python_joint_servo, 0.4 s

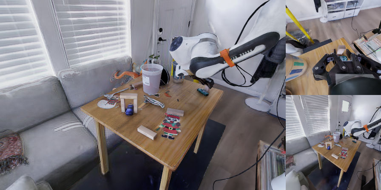R joints -28 5 23 -119 -42 96 -48, 450 -212 51, -36 -62 -70, -87 50 1, 46. Camera 339 587 433, 47 -71 -53, -83 -56 1
arm.servo_j([-0.490, 0.086, 0.406, -2.071, -0.740, 1.678, -0.843])
arm.gripper.move(0.046)

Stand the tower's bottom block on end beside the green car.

arm.servo_j([-0.491, 0.075, 0.406, -2.071, -0.737, 1.674, -0.850])
